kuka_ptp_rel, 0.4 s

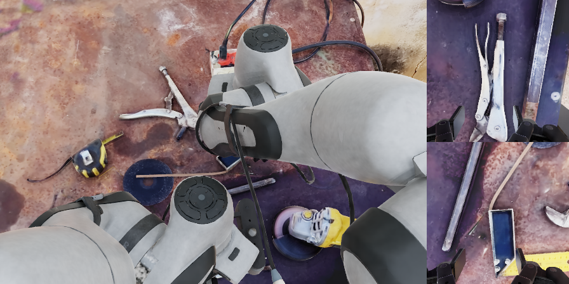R joints 39 24 -17 -122 13 143 -110, 531 -75 57, -2 2 -100, 85 53 0, 70. L joints -43 -1 1 -159 1 158 43, 285 32 55, 0 -1 -100, -100 -8 0, 67. Camera 72 33 968, 46 -3 -89, -8 -100 0

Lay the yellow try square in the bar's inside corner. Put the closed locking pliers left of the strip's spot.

R: PTP_REL {A1 -0.03, A2 1.73, A3 0.62, A4 1.37, A5 -0.61, A6 0.48, A7 -1.58}
R: GRIP(69.3)
L: PTP_REL {A1 -0.43, A2 1.77, A3 -0.50, A4 0.94, A5 1.87, A6 0.44, A7 -0.69}
L: GRIP(67.9)
